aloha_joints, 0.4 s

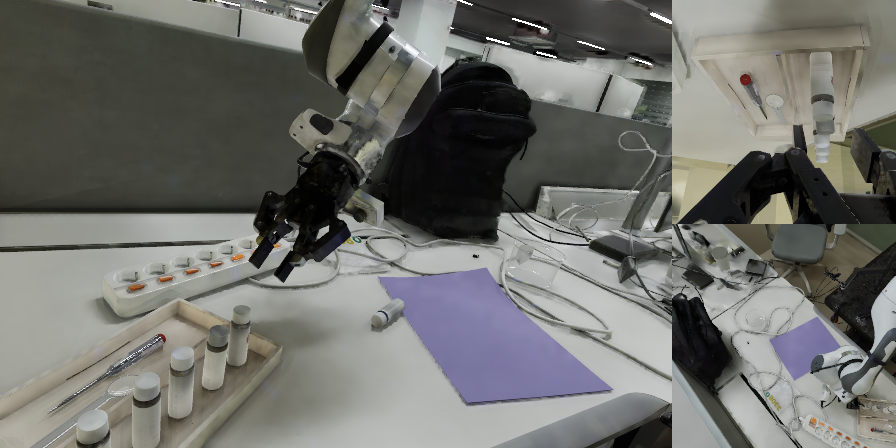R joints -2 30 4 -116 43 115 -148, 493 156 124, -33 63 -71, -88 -47 -1, 41. Camera 75 327 366, 80 -49 -36, -45 -87 18
[-0.042, 0.524, 0.073, -2.017, 0.756, 2.004, -2.575, 0.46]

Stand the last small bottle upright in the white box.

[-0.022, 0.308, 0.069, -2.137, 0.631, 2.064, -2.425, 0.52]
